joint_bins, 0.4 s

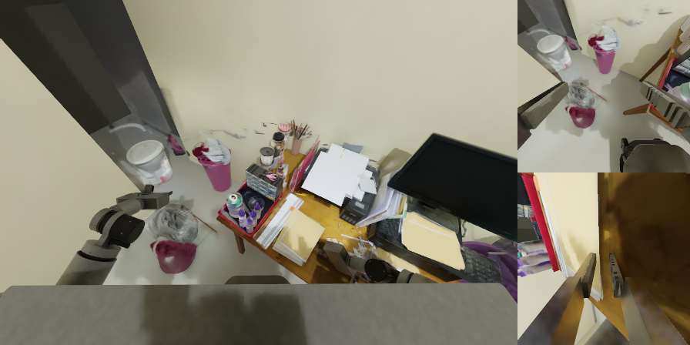R joints 99 -71 37 59 76 -11 -150, 330 -292 25, 45 54 -71, -45 -54 -71, 15. L joints -82 -90 111 -115 20 63 -22, 506 421 266, 74 0 -67, 1 -100 0, 78. Torso joints 110. Base. Camera 83 1 916, 64 -1 -77, -1 -100 1

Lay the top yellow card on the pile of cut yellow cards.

136 117 126 113 139 128 118 52 128 128 128 128 128 128 128 254 128 128 128 128
